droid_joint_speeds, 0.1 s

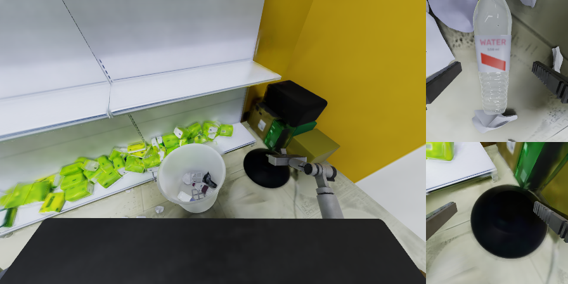R joints 112 -77 -86 -76 17 53 -9, 650 -393 326, 73 1 -69, 2 -100 1, 92. L joints -62 -103 73 -96 4 66 52, 196 456 81, -1 0 -100, -54 -84 0, 86. Torso joints 178. Base. Camera 144 1 1023, 66 0 -75, 0 -100 0

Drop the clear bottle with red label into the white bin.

[0.00, 0.00, 0.00, 0.00, 0.00, 0.00, 0.00, 0.00, -0.05, 0.01, 0.00, 0.22, -0.02, -0.20, 0.00, 0.06, 0.000, 0.000, 0.000, 0.00]
